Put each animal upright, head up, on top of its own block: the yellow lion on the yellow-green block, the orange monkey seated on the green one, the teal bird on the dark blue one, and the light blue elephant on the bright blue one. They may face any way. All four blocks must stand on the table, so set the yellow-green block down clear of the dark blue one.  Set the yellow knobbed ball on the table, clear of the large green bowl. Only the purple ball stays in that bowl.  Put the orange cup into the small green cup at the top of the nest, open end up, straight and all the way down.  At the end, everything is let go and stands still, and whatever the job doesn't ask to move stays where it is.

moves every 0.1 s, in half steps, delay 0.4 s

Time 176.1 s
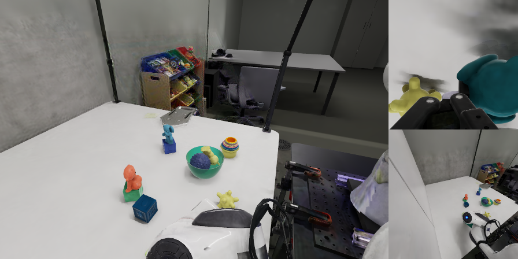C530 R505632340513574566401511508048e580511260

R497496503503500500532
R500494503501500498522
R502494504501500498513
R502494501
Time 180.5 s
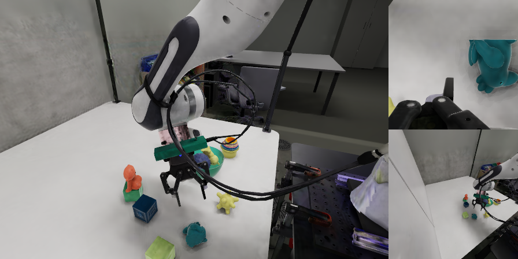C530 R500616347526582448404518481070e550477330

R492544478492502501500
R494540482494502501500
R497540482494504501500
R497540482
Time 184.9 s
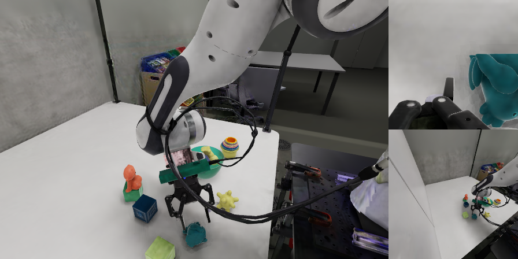C530 R504632338526577441404519481070e545486332

R496520489
R493522489
R492524488
R492524491
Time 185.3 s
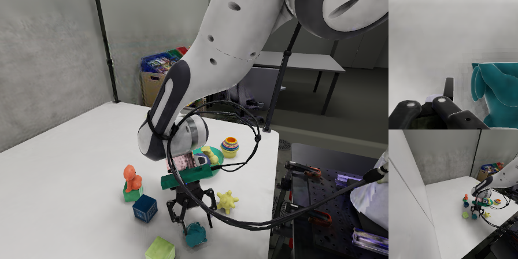C530 R505633335526577441403519482070e545487331

R492522494
R493520499
R493520499
R492518501
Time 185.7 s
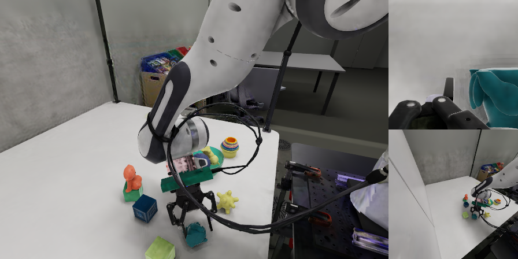C530 R505634333526577441403519482070e545487331

R492518501
R493518502
R493514502500500500460
R492510504500500500460
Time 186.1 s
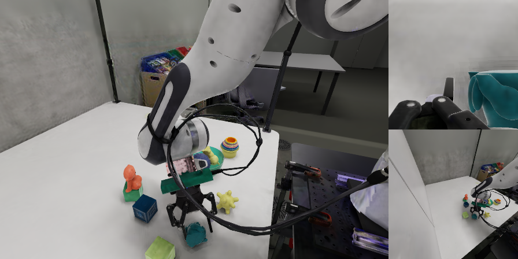C530 R505635333525577441403519483070e545487331

R495504503500500500460
R496498505500500500460
R499496502500500500460
R500496503498500499460
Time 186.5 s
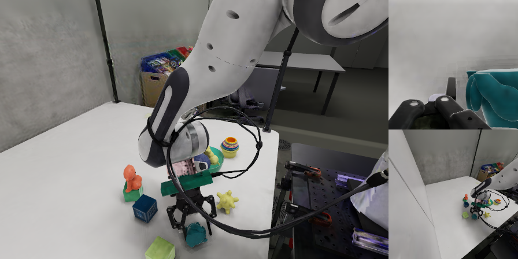C530 R504637333525577441403519484056e544489331

R502498501498500499460
hold
hold
hold
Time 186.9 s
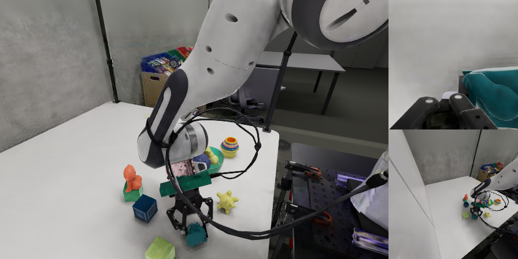C530 R503637333525577441403519484049e544489331

hold
hold
hold
hold
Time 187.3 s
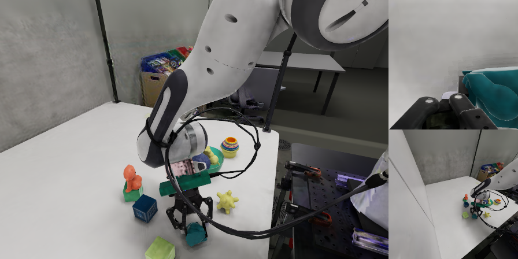C530 R503637333525577441403519484049e544489331

hold
R501474498
R501448498
R496418502504500501490
R495392503510500503490
R491398508523502506490
R488414511536504509490
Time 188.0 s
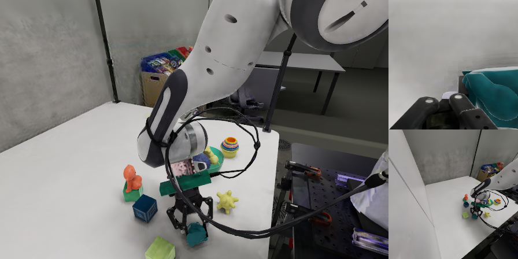C530 R504636333525576440403519484049e545488330

R486440514548506511490
R486460517554506513490
R486470520555506512490
R487474523556506510490
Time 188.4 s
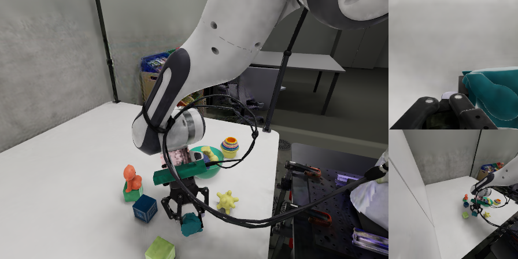C530 R499625336522581446403518487049e548481327

R483474527556508510490
R480474530556508510490
R477472531555506509490
R477474531555506509490
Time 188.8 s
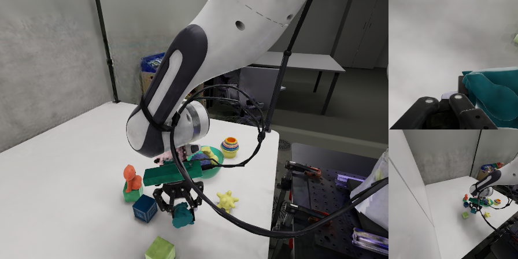C530 R494622338517593466401516495049e553475318

R473478532556506507490
R471484535557506506490
R468488539559506507490
R463492539560504506490
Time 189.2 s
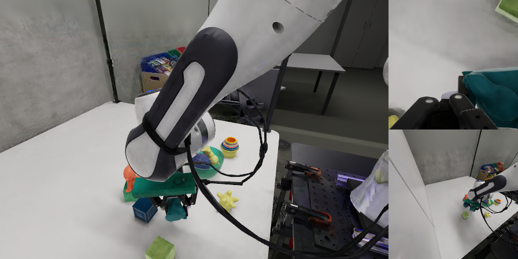C530 R489619341512599492401512503049e557474307

R454492540560504506490
R451492540561504504490
R450492542561504501490
R451492540561504498490
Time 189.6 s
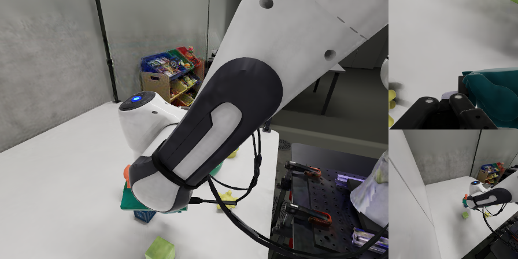C530 R485616344510598518401509511049e560478295

R450494542559504497490
R448494540559504497490
R448496540561504496490
R448498540561506496490
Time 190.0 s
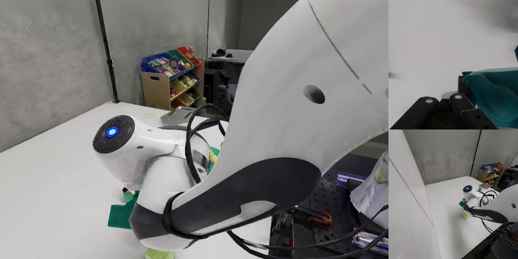C530 R480614348510589544401503517049e562489282

R447502539560504493490
R447506539560504493490
R456506531544502494490
R457516530535500495490e461574543
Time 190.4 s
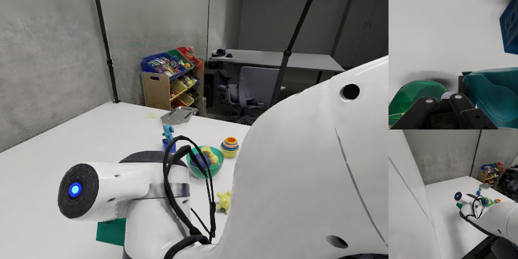C530 R474613352514574566402499522049e563505275

R463516529528502495490e458554554
R467516524524502494490
R469518519518504494490
R474516512511502496490
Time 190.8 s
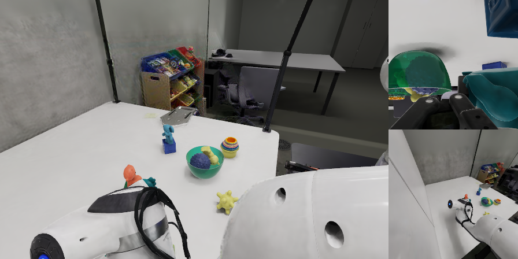C530 R470613355518553583403495524049e561522275

R477518509509500495490e462514552
R478518511509500495490e463512555
R478520511509502495490
R480516509505502497490
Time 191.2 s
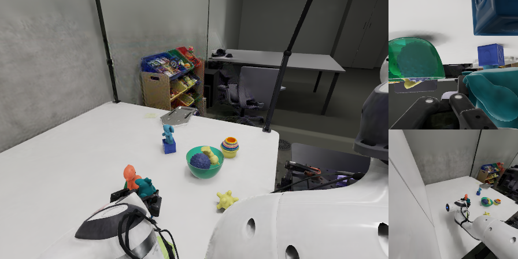C530 R467615358520542589403493525049e557530280

R482512509
R486510507e479498532
R489506504e481492526
R493506502
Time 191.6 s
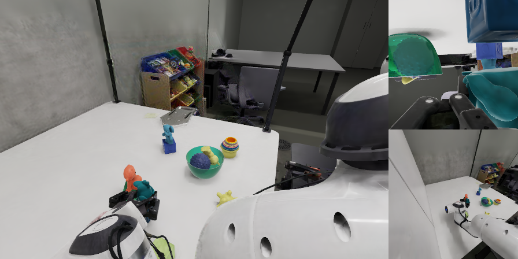C530 R465617359521534591404492525049e554533285

R493502502
R496500502494502498490
hold
hold
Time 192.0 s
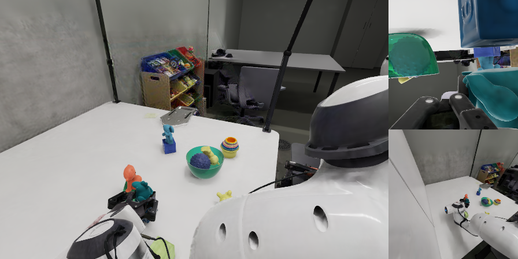C530 R464618359521532592403492524049e552535288

R503498497
R504500495
R504502498
R504504501
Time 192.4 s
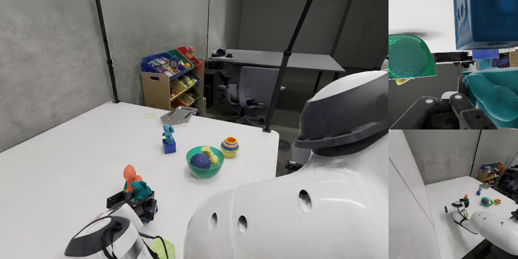C530 R463618360521534592403493525049e551534290

R503502503
R502500504
R502500504
R502500504
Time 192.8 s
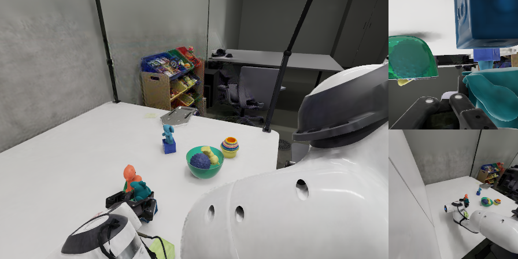C530 R463618359522535591404493526049e550533290

R502500504
hold
hold
hold
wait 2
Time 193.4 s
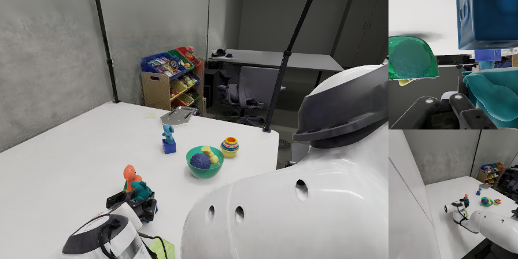C530 R463618359522535591404494526049e550533290

hold
R496498502
R496498502
R496498502
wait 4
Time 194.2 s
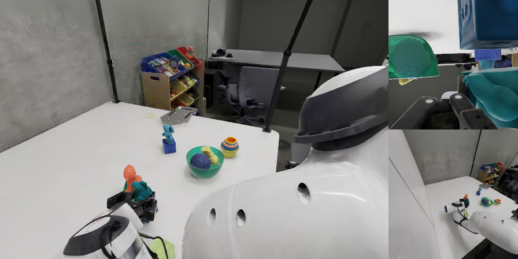C530 R463618359522534591404494526049e551533290

R497512500497500500490
R496520502494500501490
R496526502493500502490
R497528503493500502490e487492523
R499530502493502502490e484492526
R500528500493504502490
R497524495490504502490
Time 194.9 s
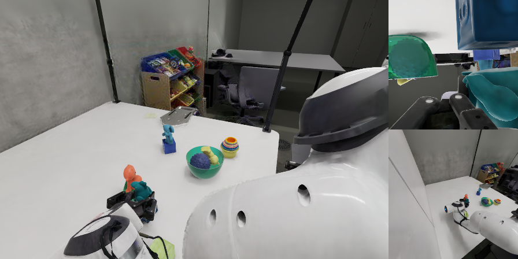C530 R463618360521534592403493525049e551534290

R494520492492504504490
R492514491492504504490
R495512491493504502490e485488524
R495510491493504502490e487488523
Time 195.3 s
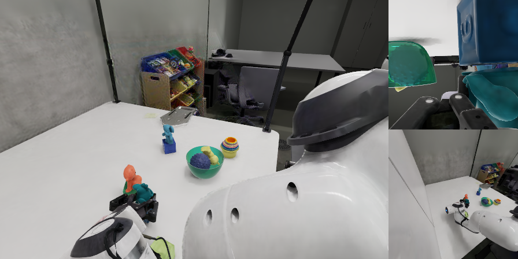C530 R464622361520534592403494524049e550534291

R498508490493504502490
R498506490493506502490
R500506490492506504490
R500506490493506502538
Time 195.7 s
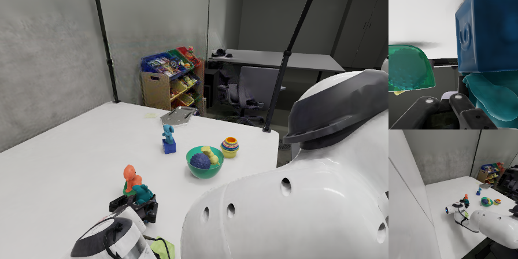C530 R463623361520534592403494523049e550535292

R499506492493504502538
R499506492496502502538
R503500497500500500530
R503496503503500500521
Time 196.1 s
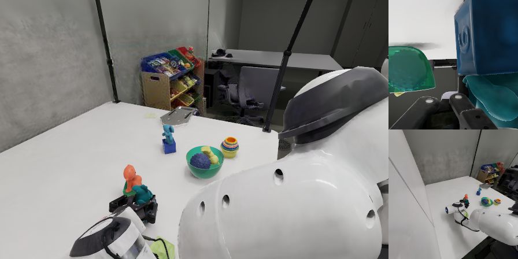C530 R463624361521535591403494524049e549534293

R505496507504500498511
R505496507
R503496505
R503498505
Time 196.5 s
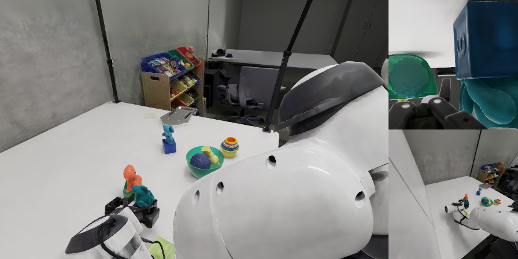C530 R462625359521539590404493526080e548533295

R502498504
hold
hold
hold
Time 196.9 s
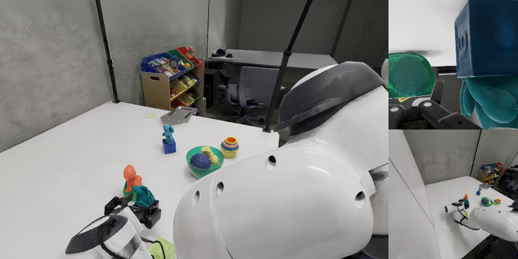C530 R463624359522538590404493526086e548533295

hold
hold
hold
hold
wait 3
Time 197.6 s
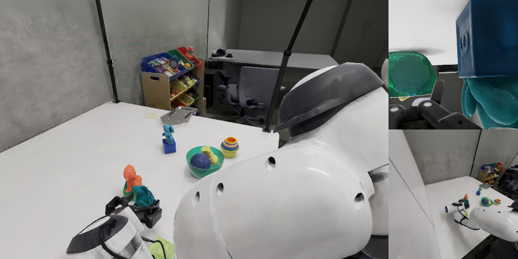C530 R463624360522537590404494526086e548533295

hold
hold
hold
R495484481
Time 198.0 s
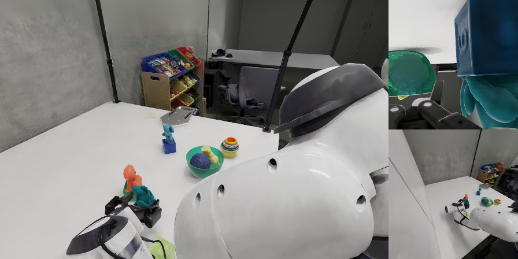C530 R463624360522537590404493526086e548533294

R491466461
R493430455496498499465
R499398455494498498465
R513364477490498497469
R528344500487498494479e529322456
R551346529479494491489e542290462
R571360546471488489500
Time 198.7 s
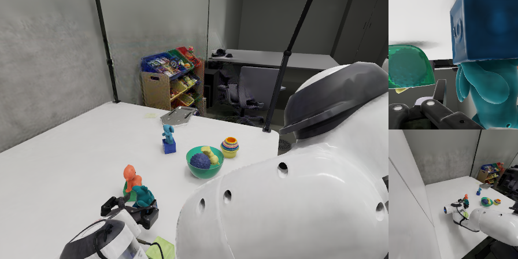C530 R461620356519536591403492524078e549531292

R591406557465484486500
R606448557464482483500
R612482553463480482500
R593500535470482486500
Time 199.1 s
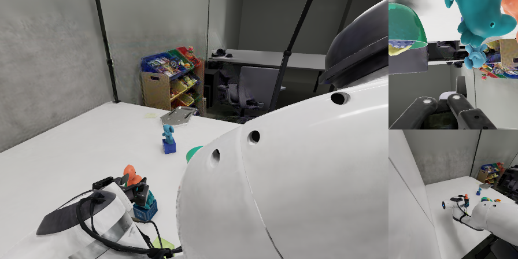C530 R460597357517536592402493521051e552514286

R587512533470482486500
R580518535470480486500
R581522543469478484500
R567518532475482487500
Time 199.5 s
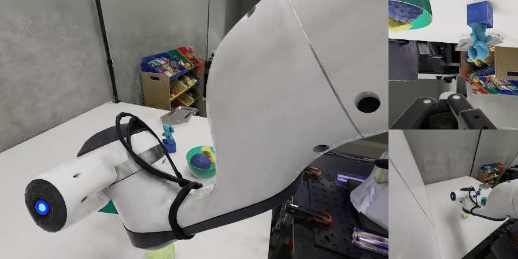C530 R469586369512546588401500514051e558492285

R567520532473482486500
R566526534473480486500
R568530543472478484500
R557526534475484487500
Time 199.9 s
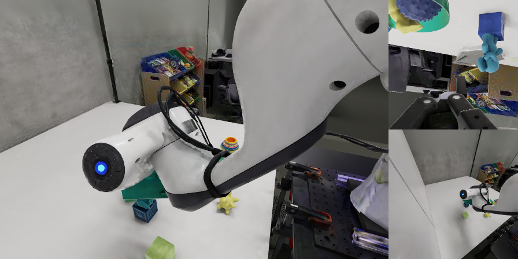C530 R479588377509553584400508505051e562482288

R559526536473484486500
R557528534473482486500
R562530541473478483500
R553524531476482485500
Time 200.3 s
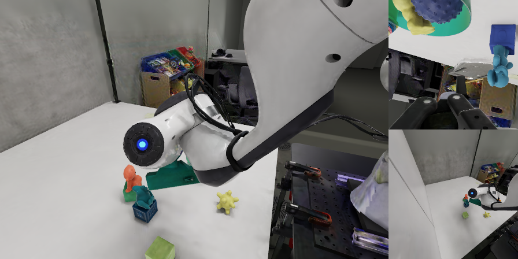C530 R490593387506560580401516495051e562476293

R554524532476482485500
R553524533477482484500
R555526537477480484500
R547522531480482486500
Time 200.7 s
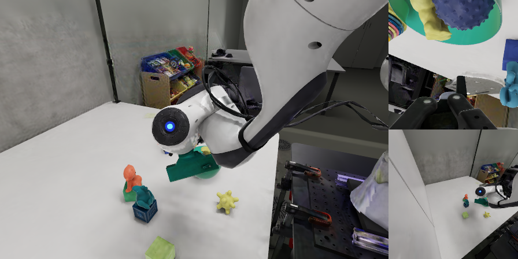C530 R497596394505565576404523487051e561474298

R535526527482486490500
R523526519485490493500
R514526514488492495500
R508528512490492497500
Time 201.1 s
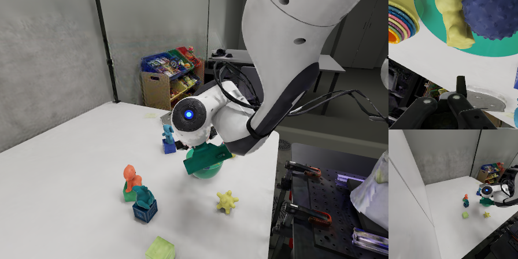C530 R505600402506569572407530478051e559473304

R505530509491492498500
R503530505491494498500
R500528503493494499500
R496528502493494499500
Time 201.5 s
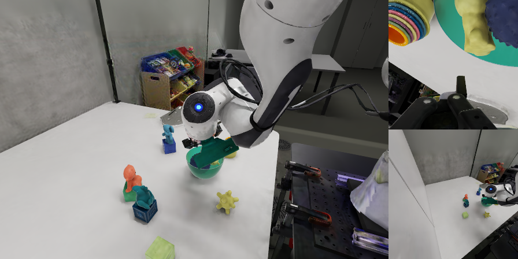C530 R509603408506572569409533474051e557473308

R492526504494496501500
R491526505494496501500
R487522503494496501500
R486518501494496501500
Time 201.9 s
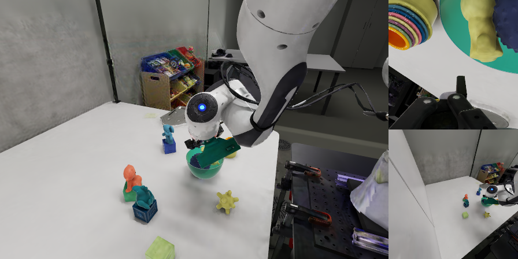C530 R511606410506573568410534472051e555474310

R484514497494496501500
R485512496496496502500
R485510493496496502500
R487510494496496502500
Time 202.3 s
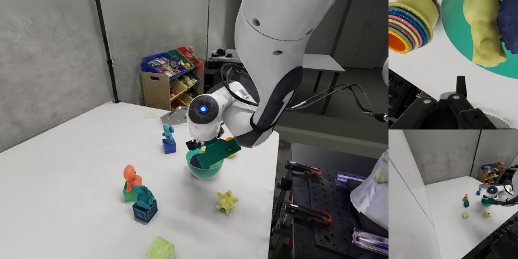C530 R512607411506573568410534472051e554476311

R488510495
R493506499
R497504500
hold
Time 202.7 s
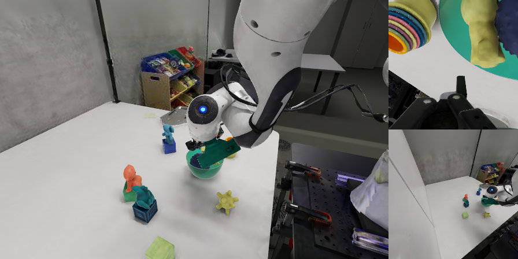C530 R511608411506573568410533472051e553476311

hold
hold
hold
hold
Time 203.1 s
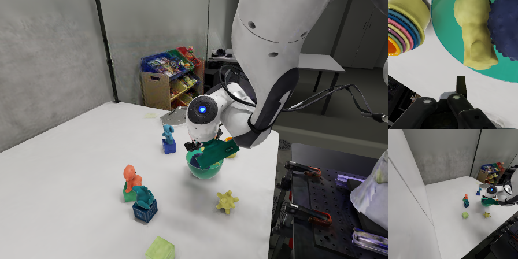C530 R510609411505574567410533470051e553477312

hold
R497512513
R497524526
R498536537
R498542543
R498536534
R497532529
R495526522
R495522519
